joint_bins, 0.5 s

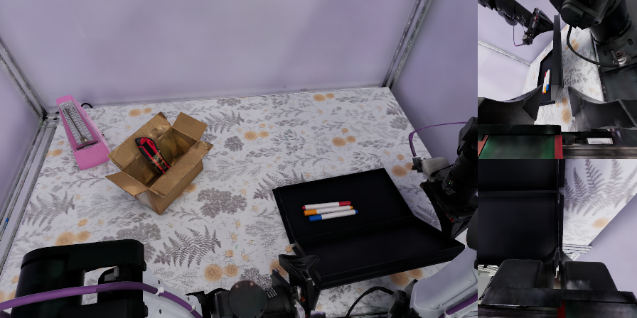R joints -34 91 63 -67 4 -40, 168 -459 87, -10 0 -100, 11 -99 -1, 3. L joints -85 113 38 66 -9 48, 104 -161 94, 26 -95 -14, -66 -7 -75, 58. Camera -105 -3 718, 63 -5 -77, -9 -100 -1

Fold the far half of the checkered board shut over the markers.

127 129 129 128 127 128 0 129 137 140 124 129 128 175
